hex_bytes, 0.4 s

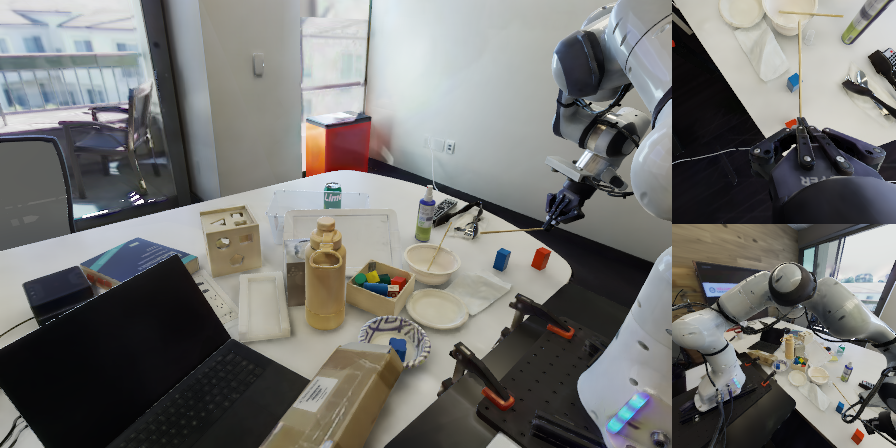R 614 497 941, -40 91 -4, -14 -2 99, 2. Camera 632, 1 47 88, 100 -3 0

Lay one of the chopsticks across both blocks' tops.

6A17AB8567EF7FF819FFF
